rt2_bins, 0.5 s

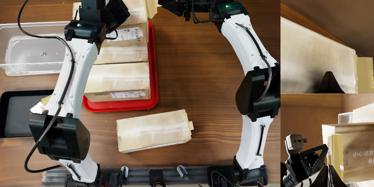R 531 -6 296, 17 97 -15, -4 -15 -99, 3. L 515 115 290, 70 -40 -59, 15 -73 67, 0. Camera 34 67 920, 30 1 -95, -4 -100 -2

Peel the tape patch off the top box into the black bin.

0 131 123 133 127 132 127 255 127 128 129 128 128 128 255
